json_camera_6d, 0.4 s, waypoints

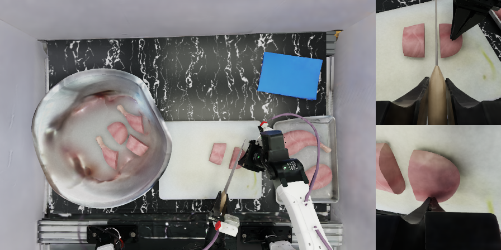R 200 134 796, -27 -6 96, 91 29 28, 0. L 121 245 735, 31 -90 31, 95 32 -4, 20. Camera 852, -1 2 -100
{"right": {"position": [0.200, 0.134, 0.796], "rotation": [0.300, -0.954, 0.025, 0.914, 0.294, 0.280], "gripper": 0.000}, "left": {"position": [0.121, 0.245, 0.735], "rotation": [0.062, -0.305, -0.950, 0.948, 0.317, -0.040], "gripper": 0.020}}

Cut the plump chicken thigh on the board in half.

{"right": {"position": [0.202, 0.127, 0.786], "rotation": [0.300, -0.949, -0.100, 0.936, 0.272, 0.224], "gripper": 0.050}, "left": {"position": [0.070, 0.293, 0.738], "rotation": [0.131, -0.329, -0.935, 0.948, 0.319, 0.021], "gripper": 0.000}}
